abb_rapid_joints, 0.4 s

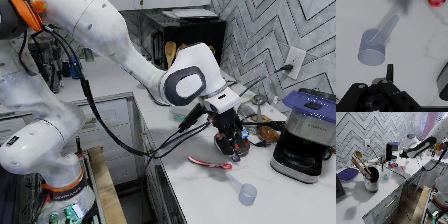R joints -46 -12 21 -141 -29 155 56, 499 -262 114, 28 -45 -85, 84 55 -2, 64. Camera 107 -559 574, 37 73 -57, 89 -45 -1
MoveAbsJ [-45.7,-12.0,20.7,-140.9,-28.9,154.8,55.7], vmax, fine, tool0;
g_MoveTo 63.6;

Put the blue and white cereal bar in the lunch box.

MoveAbsJ [-37.2,-11.7,18.1,-137.3,-15.6,149.7,34.7], vmax, fine, tool0;
g_MoveTo 64.2;
